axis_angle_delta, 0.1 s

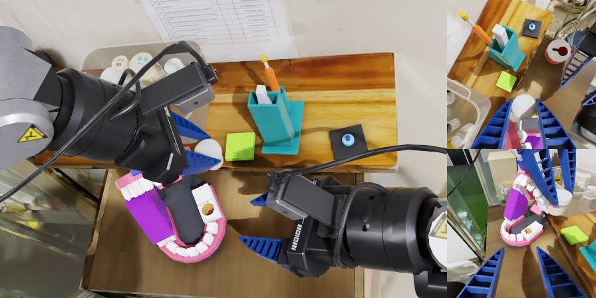R 360 -19 69, 15 90 -41, 98 -18 -4, 47. L 439 48 122, 22 -40 -89, -88 -48 0, 36. Camera 151 -195 717, 42 31 -85, 14 -95 -28

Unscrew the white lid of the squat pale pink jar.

right position: -2.1 -0.4 -3.1; rotation: 0.58 -0.16 0.80 4.3; gripper: 4.7
left position: -1.6 -0.9 -0.5; rotation: -0.08 0.00 -1.00 6.0; gripper: 0.0
